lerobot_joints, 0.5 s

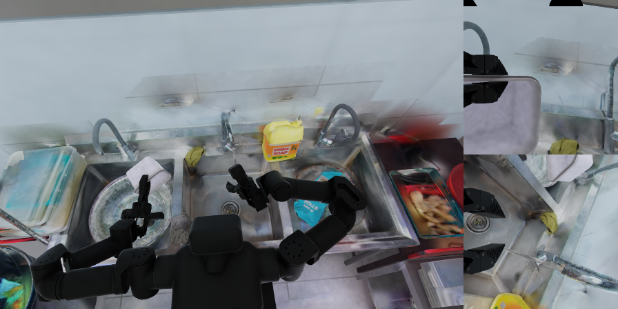R joints -78 -63 66 -145 -137 37 -72, 382 -86 236, 61 29 -74, 51 -86 9, 49. L joints -48 97 -92 -138 -2 34 57, 450 335 205, 98 -8 20, 19 -12 -97, 10. Camera -118 -50 1254, 53 -3 -84, -8 -100 -2
{"right_j1.pos": -78.4, "right_j2.pos": -62.7, "right_j3.pos": 65.7, "right_j4.pos": -145.4, "right_j5.pos": -137.1, "right_j6.pos": 37.3, "right_j7.pos": -72.2, "right_grip.pos": 45, "left_j1.pos": -48.1, "left_j2.pos": 96.8, "left_j3.pos": -92.0, "left_j4.pos": -138.4, "left_j5.pos": -2.4, "left_j6.pos": 34.1, "left_j7.pos": 57.1, "left_grip.pos": 9}

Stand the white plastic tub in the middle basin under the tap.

{"right_j1.pos": -78.4, "right_j2.pos": -62.7, "right_j3.pos": 65.7, "right_j4.pos": -145.4, "right_j5.pos": -137.1, "right_j6.pos": 37.3, "right_j7.pos": -72.2, "right_grip.pos": 45, "left_j1.pos": -54.3, "left_j2.pos": 81.7, "left_j3.pos": -85.6, "left_j4.pos": -147.8, "left_j5.pos": 23.3, "left_j6.pos": 35.9, "left_j7.pos": 51.9, "left_grip.pos": 0}
